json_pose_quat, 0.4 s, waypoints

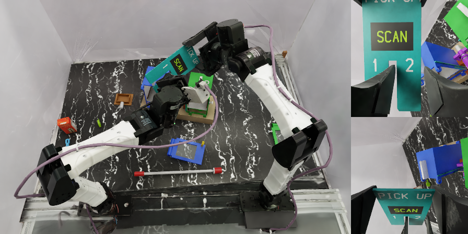R 423 -40 371, 75 43 -50, -31 -43 -85, 87. L 334 35 335, 94 -28 -18, -29 -43 -85, 43. Camera -184 18 967, 51 1 -86, -2 -100 -3
{"right": {"position": [0.423, -0.040, 0.371], "rotation": [0.403, -0.792, 0.348, -0.299], "gripper": 0.087}, "left": {"position": [0.334, 0.035, 0.335], "rotation": [0.237, -0.602, 0.477, -0.594], "gripper": 0.043}}

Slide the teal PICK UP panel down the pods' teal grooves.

{"right": {"position": [0.422, -0.038, 0.373], "rotation": [0.407, -0.790, 0.346, -0.300], "gripper": 0.073}, "left": {"position": [0.297, 0.046, 0.344], "rotation": [0.235, -0.602, 0.476, -0.597], "gripper": 0.042}}
